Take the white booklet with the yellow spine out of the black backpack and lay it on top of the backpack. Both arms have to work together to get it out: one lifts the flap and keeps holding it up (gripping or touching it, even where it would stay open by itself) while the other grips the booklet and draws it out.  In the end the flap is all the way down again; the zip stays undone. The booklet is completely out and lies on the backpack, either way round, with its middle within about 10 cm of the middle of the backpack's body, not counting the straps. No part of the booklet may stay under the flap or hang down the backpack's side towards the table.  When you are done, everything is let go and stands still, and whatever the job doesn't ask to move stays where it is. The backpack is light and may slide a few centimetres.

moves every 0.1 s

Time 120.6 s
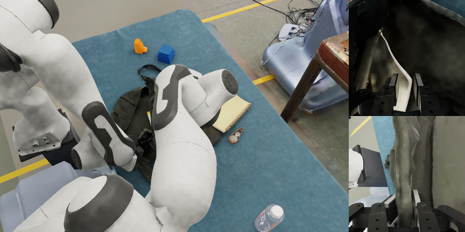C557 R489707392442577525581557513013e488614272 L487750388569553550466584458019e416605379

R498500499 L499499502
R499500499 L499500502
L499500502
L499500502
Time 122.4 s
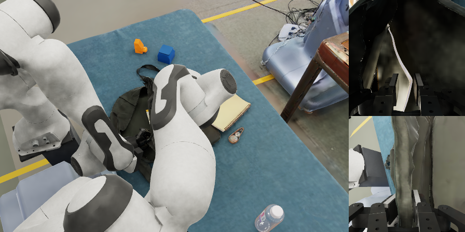C557 R488707392441577525581558512014e488614271 L486748389567546558474588460019e416606377

R498501498 L510496501504496494500
R498501498 L512497502503498496500
R497501498 L514498503502499496500
R497502499 L515499504501499497500
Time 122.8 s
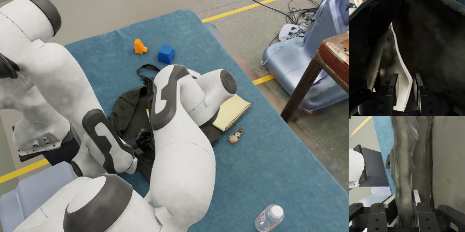C557 R488707392441577525581558512014e488614271 L486747389567543560477589462019e417607375

R496502499 L516499505501499497500
R495502499 L515499505
R495502499 L515499505
R495502499 L515499505
R495502499 L515499505
R495502499 L515499504
R495502499 L515499504
R495502499 L515499504
R495502499 L515499504
R495502499 L515499504
R495502499 L515499504
R495502499 L515499504
R495502499 L514499504
R495502499 L514499504
R495502499 L512500503500499498481
R495502499 L510502502500499499481
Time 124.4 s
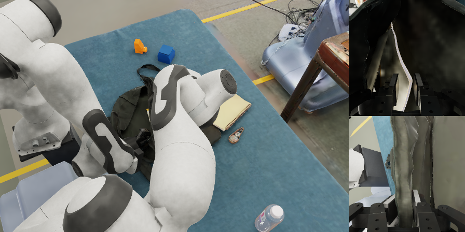C557 R488707392441577525581558512013e487614271 L486747390567543561477590462014e417607375

R495502499 L508503501500499499481
R496502499 L506504501500500499491
R496502499 L506504501500500499490
R496502499 L505504500500500499490
R498502499 L500504499
R499502499 L496504497500500500490
R502501500 L491504496
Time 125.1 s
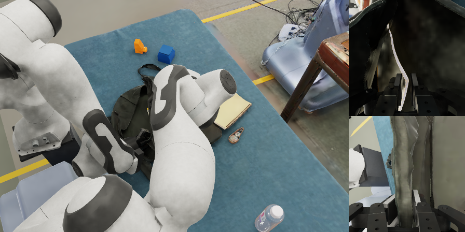C557 R488707392441577525581558512014e487614271 L486747389567543561477590462010e417607375

R505501500 L486505494
R509500501 L480505492
R512500502 L477505492
R514500503 L479504493
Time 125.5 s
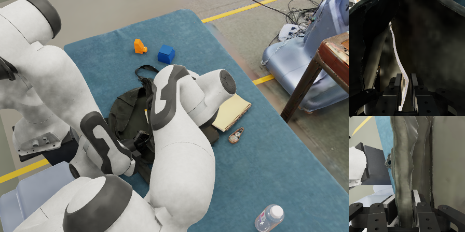C557 R487707391440577523580559512013e487614271 L483748388566544561476589462010e416607374

R517500505 L480504494
R520499506502501498490 L481503495499500500491
R521499507502501497490 L481504495
R522499507502501497490 L481504495
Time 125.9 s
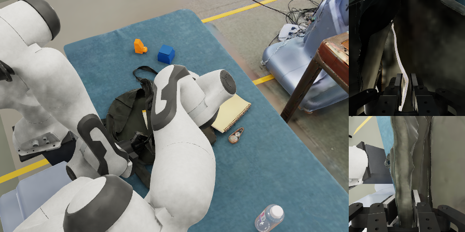C557 R486707391439576523579560512013e488614271 L481748387566543561476590463009e416607373

R523499508502501497490 L479505495
R524499508502501497490 L478505495
R524500508502501497490 L477506494
R523500508503501497490 L479505495
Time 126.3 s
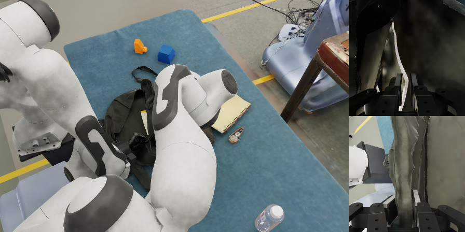C557 R487707390439576522579560511013e488614271 L479748386566543562476590463009e415607373

R521500509503501497490 L481505496
R521500509503501497490 L484505497497500500491
R520500509503501497490 L485505497497500500491
R520500509503501497490 L485505497497500500491
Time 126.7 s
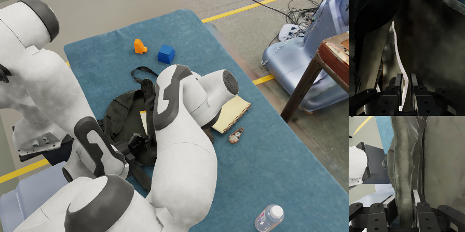C557 R488707391439576523579560511013e488614272 L478748386566543562476590464009e415607372

R519499509503501497490 L485505497497500500491
R514499508503500497490 L488504497497500501491
R510498507502499497490 L491504496497500501491
R507497506502499497490 L492504496497500501491
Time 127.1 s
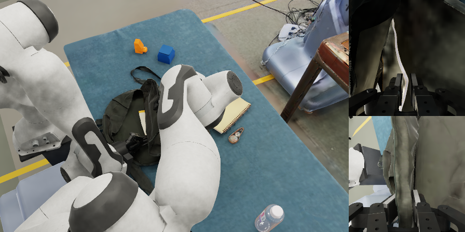C557 R491708391440576523580560511013e489615273 L477748386566542562477590463009e415607372

R506496505502500497490 L492505496497500501491
R506495504502500498490 L492505495497501501491
R506495504 L493505495497501501491
R505495504 L493505495497501501491
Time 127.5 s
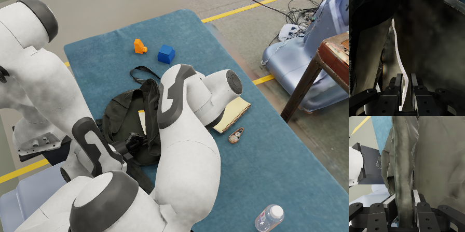C557 R491708392440577523580559512013e489615273 L477748387566542562477590463009e414607372

R505495504 L493505495497501501491
R504495503 L493506495497501501491
R504495503 L492506494497501502491
R504496503 L492506494497501502491
R504496503 L492506494497501502491
R504496503 L492506494497501502491
R503496503 L492507494497501502491
R503496503 L492507494497501502491
R503496503 L492507494497501502491
R503496503 L492507494497501502491
R503496503 L492507494497501502491
R503496503 L489502494497500506491
R503496503 L486497495497499511491
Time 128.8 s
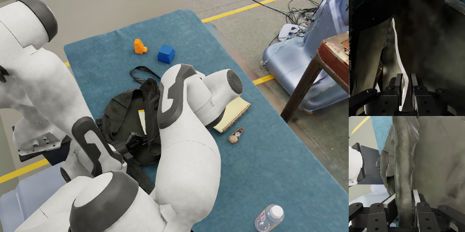C557 R492708392440577523580558513013e489615273 L476747387565542563477590463009e414606373

R503496503 L484497493497500511491
R503496503 L483497492496501510491
R503496502 L482499491496501507491
R502498501 L481501490496501507491
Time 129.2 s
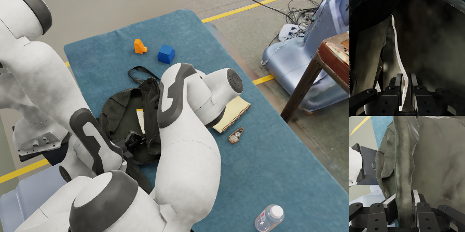C557 R492707392441577524581558514013e489615273 L475745387562546564473589462009e411604375

R502499501 L480503489497502506491
R502499500 L481504488497502506491
R502500500 L482505489497502506491
R503500500 L483505488497503505491
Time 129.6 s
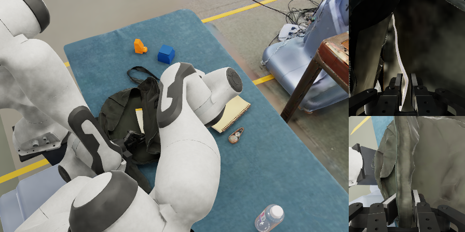C557 R492707393441577524581558514013e489615273 L474745387561547564473588462009e410603376

R503500499 L484506488497503505491
R503500499 L484506488497503505491
R503500499 L484506488497503505491
R503500499 L484506488497503505491
R503500499 L484506488497503505491
R503500499 L484506488497503505491
R503500499 L484506488497503505491
R503500499 L484506488497503505491
R503500499 L484506488497503505491
R503500499 L484506488497503505491
R503500499 L484506488497503505491
R503500499 L500500500500500500491
R503500499
R503500499
R502501499 L499501498
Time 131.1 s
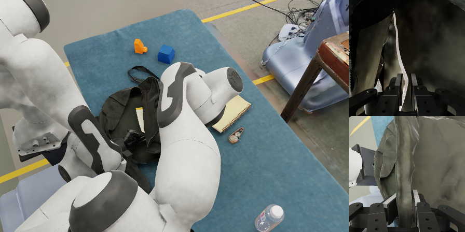C557 R492706393441577524581557514013e489615273 L474744387561546565473589462009e410603376

R501501498 L499502497
R501501498 L499502497
R501501498 L499502497
R501501498 L499502497
R501501498 L499502497
R501501498 L499502497
R501501498 L499502497
R501501498 L498502497
R501502498 L498502497
R501502498 L498502497
R501502498 L498502497
R501502498 L498503497
R500502498 L498503497
R500502498 L498503497
R500502498 L498503497
R500502498 L498503497
R499503497 L499505497498501502492
R497504497499502503490 L500507497496501503492
R496505497499502504490 L500510498495501504492
R494506497498502505490 L501512498494501505492
R492507497498502506490 L502514499493502505492
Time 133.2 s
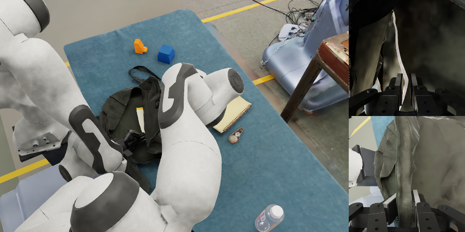C557 R493707393441577525580558513013e489615273 L474745388560547564473588461009e410603377

R490507497498501507490 L503515499492502506492
R489507497498501508490 L504515499492503506492
R487507498498501508490 L505514499492503506491
R487506498498500507490 L505511499494503504491
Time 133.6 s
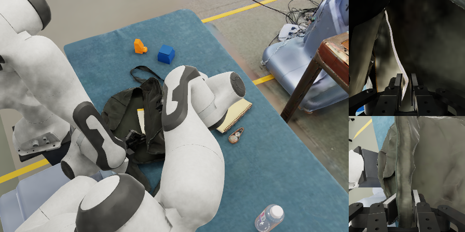C557 R493708393439575526579560513013e491616272 L474748388558553562469585457009e411603378

R486505498498500506490 L504508498495503503491
R487504498497500506490 L504506497496503502491
R487503498497500505490 L504505497497503502491
R487503498497500505490 L504505497497503502491
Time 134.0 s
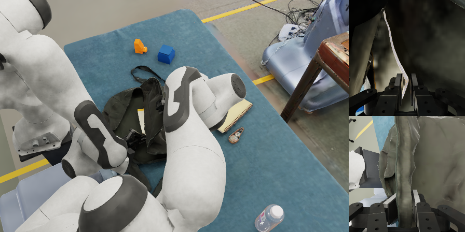C557 R493708393438574526578561512013e491617272 L474748388558554561469584456009e411603378

R487503498497500505490 L504505497497503502491
R488503497498499504490 L504504497497503501491
R490502498498499503490 L504502496
R491502498498499502490 L505500496
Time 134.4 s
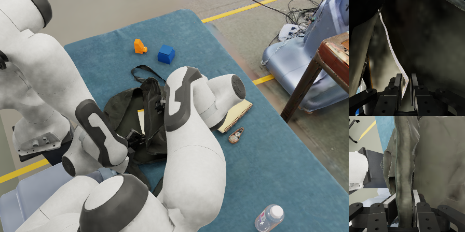C557 R491708393436573525577563511013e492617273 L474750388558556559467582454010e412603379

R492502498 L505499497
R494503499 L504498497
R496502499 L504498497
R498502499 L504498497
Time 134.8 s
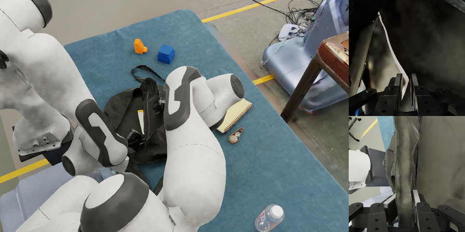C557 R490709392435572524576564511013e492617273 L474750388558556559466582454010e412603379

L504498497
L504498497
L504498498
L504498498
L503498498
L503498498
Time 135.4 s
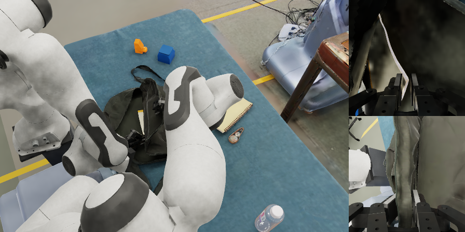C557 R489709392435572523576565511013e492617273 L474750388559556558466582454010e412603379

L502498499
L501499499
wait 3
L498499499501500501491
L497498498
L493498497500500502491
L490497496
L486497494
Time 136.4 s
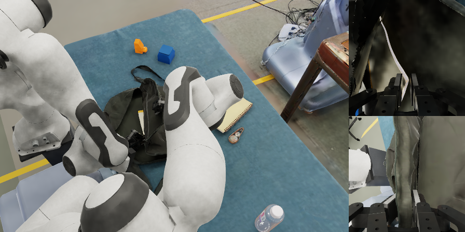C557 R489709392435572523576565511013e492617273 L475750387559556558467582454010e412603379

L481497492
L478497491
L475497491
L474497491500499503491
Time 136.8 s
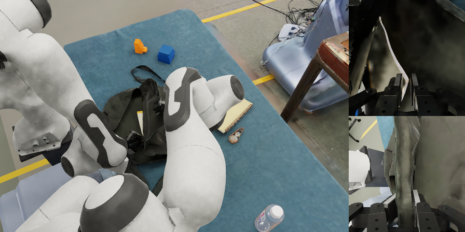C557 R490709392435572524576564510013e492617273 L474750386559557558466582454010e411602379

R498499501 L473496492
R498499501 L474496493
R498499501 L474496494
L475496495
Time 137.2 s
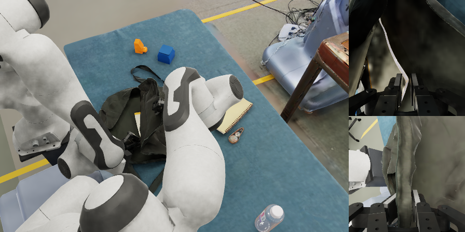C557 R489709392435572524576564511013e492617273 L471749385558557558466582453010e410602378

L477497496
R502500500 L478497497
R503500500 L479497498
R503500500 L480497499
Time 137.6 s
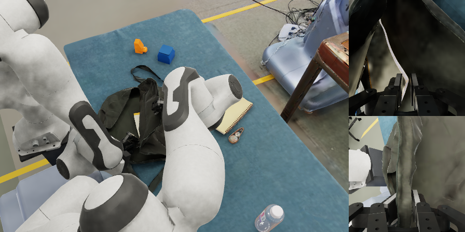C557 R489709392435572524576564511013e492617273 L471749384559557557466582453010e409602378

R503500500 L480497499
R503500500 L481498500
R504500500 L482498501
R504500500 L487498503
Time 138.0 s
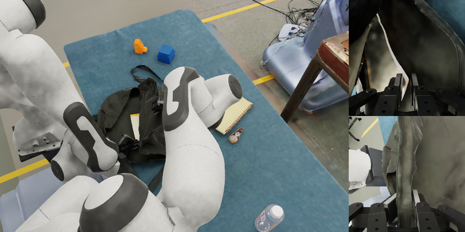C557 R488709392435572524576564511013e492617273 L466749382558558557464581453010e408601378

R503500500 L495498507
R503500500 L501499509
R503500500 L504500508
R502500499 L505501507
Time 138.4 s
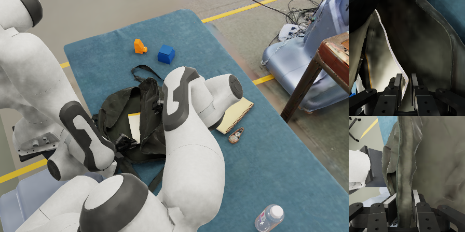C557 R489709392435572524576564512013e492617273 L465748382558558557464581454010e406600379

L505501506
L504501505
L504501502
L503501500
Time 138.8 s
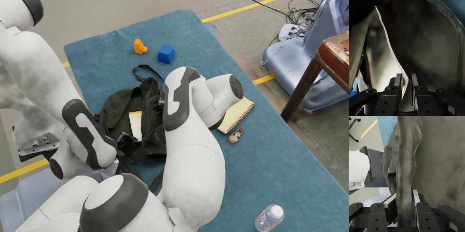C557 R490709392436572524576564511013e492617273 L465748384557558559465581454010e406600379

L503501498
L502502497
L502502497
L502502497
L502502498
L501502498
L500502499
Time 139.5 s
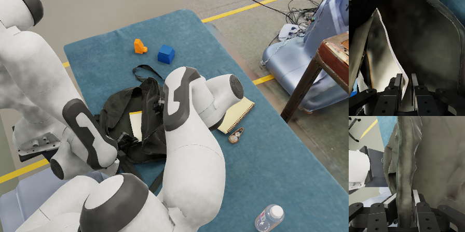C557 R490709392435572524576564511013e492617273 L466748384557558559465581453010e407600379

L500502499
L500502499
R499501499496503502490 L498500498501501501491
R499501499493507503490 L495498496501502502491
R499501499489513505490 L491494494501502503491
R499500500485517506490 L488490492501503504491
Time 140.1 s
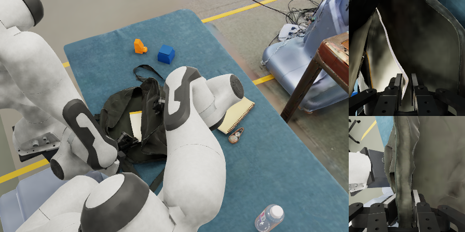C557 R489709392435572523575567504013e492617273 L466748384556558559463581455010e406600379

R498500500483520506490 L483485489500503505491
R499500500481522506490 L479480487499503505491
R500500499480523506490 L473478485498504505491
R501501498479523505490 L467477486497505505491
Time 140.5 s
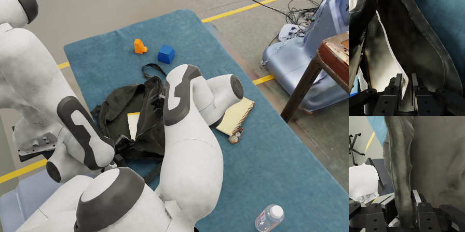C557 R488708393433570524568571481014e490615275 L463746380555560558458580457010e402599381

R502503497478524505490 L461480486497505504491
R502504496478524505490 L458483487497504503491
R502505495478524505490e479480515 L456488488498503501491
R503505496478524505490e479481514 L454493487498503500491
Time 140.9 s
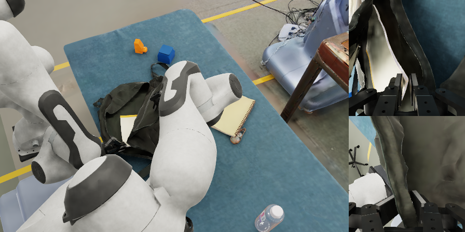C557 R487708392433571523558569456015e487611278 L455742375555562556455579458010e395596384

R504504498478525505490 L453497487498503499491
R505502500480525505490 L453500488498502499491
R509500504486522503490 L459503490496501500491
R514498507486523502490 L461508490494501499491
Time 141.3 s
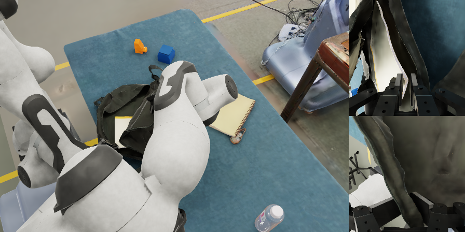C557 R483710390432570519547562437015e484609281 L449740373558559557455581462009e391595384

R518496509485525501490 L461513489493501499491
R520495510488523500490 L464515490493500499491
R522494511488524500490 L464519489493500499491
R524493512488524500490 L464522488493500500492
